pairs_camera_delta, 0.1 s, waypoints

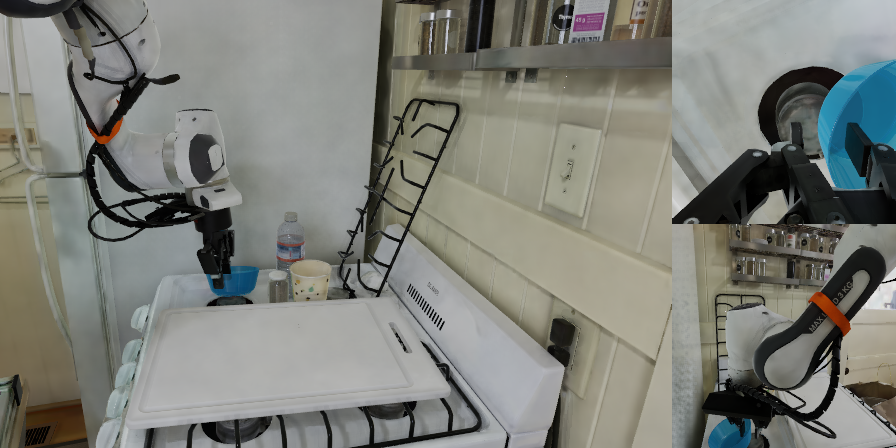R -239 116 956, 7 95 31, 14 -31 94, 35. Camera 490, 5 -95 -32

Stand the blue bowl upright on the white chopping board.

position x=+0 y=-1 z=+0 rotation rx=+0.0 ry=+0.0 rz=-0.1 grip=-35
